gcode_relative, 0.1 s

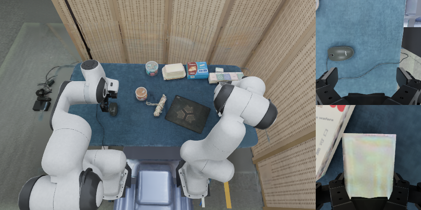R 414 -525 58, -1 0 -100, -93 -37 1, 56. L 325 248 297, -2 0 -100, -100 0 2, 85. Camera -167 -13 1210, 47 -2 -88, -2 -100 1

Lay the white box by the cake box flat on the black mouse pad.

T1 G91 G1 X-0.2 Y3.9 Z8.0 A0.0 B0.0 C0.0 S15.8
